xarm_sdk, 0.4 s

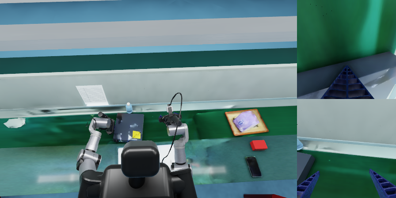R 533 -225 218, 79 11 -60, 15 -99 1, 103. L 524 210 34, 29 -14 -95, 95 -10 31, 0. Camera -139 -49 1429, 56 -2 -83, -5 -100 0
right.set_servo_cartesian([532.8, -224.7, 218.3, 178.6, -53.2, 9.6])
right.set_gripper_position(850)
left.set_servo_cartesian([523.9, 209.8, 33.8, 162.0, 5.9, 81.8])
left.set_gripper_position(0)

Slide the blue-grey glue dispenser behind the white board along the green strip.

left.set_servo_cartesian([517.8, 176.9, 40.3, 161.7, 6.7, 82.4])
